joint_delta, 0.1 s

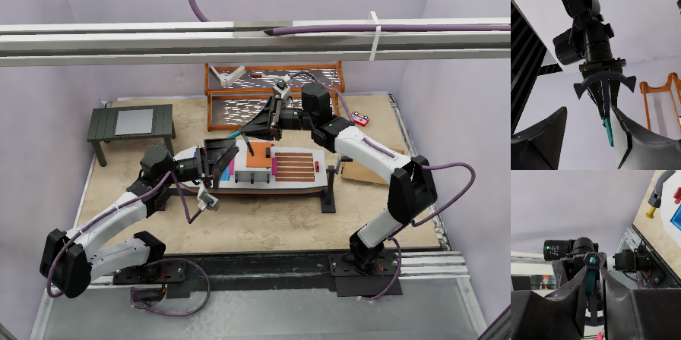R joints 36 73 64 1 -41 68, 223 23 352, 23 97 -12, 25 -18 -95, 15. L joints -39 37 28 21 45 100, 154 57 351, 9 -99 13, 34 -10 -94, 47. Camera -638 29 1172, 66 -2 -75, -4 -100 0

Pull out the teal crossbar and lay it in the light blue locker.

R501497499508501502485 L429463438530316461501
